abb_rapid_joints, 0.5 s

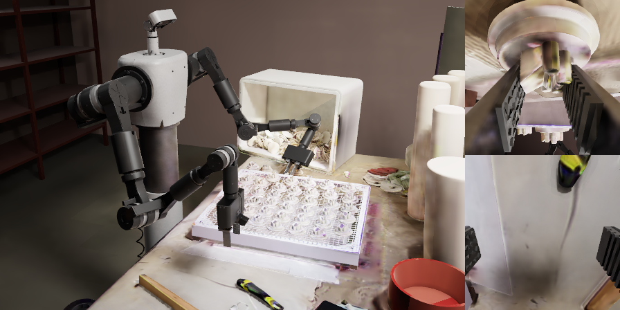R joints -68 75 100 -108 13 130 -7, 487 -431 148, 3 -1 -100, 0 -100 1, 80. L joints -120 -89 72 -67 -33 122 -64, 476 415 39, -28 -66 -70, 92 -39 0, 26. Camera 939 -1679 911, -32 88 -34, 94 34 0
T_ROB_R: MoveAbsJ [-68.5,75.0,100.3,-108.4,12.6,130.0,-6.7], vmax, fine, tool0;
T_ROB_R: g_MoveTo 80.0;
T_ROB_L: MoveAbsJ [-119.5,-88.6,72.1,-67.2,-32.9,121.8,-64.1], vmax, fine, tool0;
T_ROB_L: g_MoveTo 25.9;

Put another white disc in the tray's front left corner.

T_ROB_L: MoveAbsJ [-119.5,-88.4,72.2,-66.5,-33.1,121.4,-63.7], vmax, fine, tool0;
T_ROB_L: g_MoveTo 39.1;
